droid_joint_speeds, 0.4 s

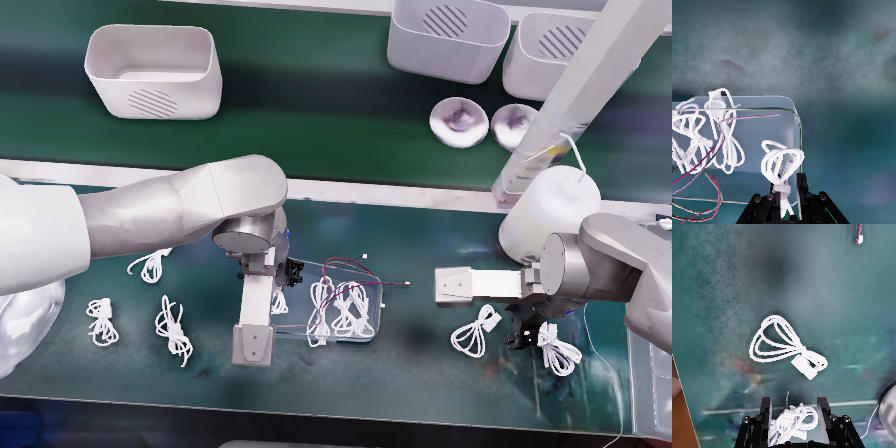R joints 93 57 -117 -104 20 44 56, 376 -261 67, 0 -1 -100, 100 -6 0, 43. L joints -98 23 121 -88 7 -27 -58, 411 88 71, 0 0 -100, 0 100 0, 14. Camera 160 10 868, 40 -1 -91, 6 -100 3

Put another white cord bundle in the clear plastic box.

[-0.24, 0.36, 0.30, 0.03, 0.19, 0.36, -0.16, 0.38, 0.04, -0.14, -0.03, 0.04, -0.06, 0.10, -0.04, 1.00]
